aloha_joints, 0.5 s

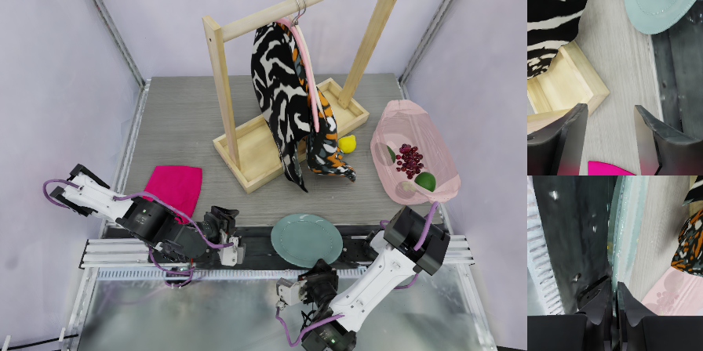R joints 135 100 63 -82 43 49, -58 -115 95, 72 24 -65, 66 3 75, 3. L joints -115 34 42 -52 -38 18, 35 115 194, 30 -78 -55, -77 14 -62, 41. Camera -193 33 902, 46 1 -89, 0 -100 -1
[-2.013, 0.587, 0.740, -0.911, -0.658, 0.314, 0.47, 2.359, 1.750, 1.102, -1.427, 0.753, 0.856, 0.03]

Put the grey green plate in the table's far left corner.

[-2.249, 0.644, 0.683, -0.919, -0.861, 0.256, 0.47, 2.287, 1.402, 0.983, -1.174, 0.941, 0.389, 0.00]
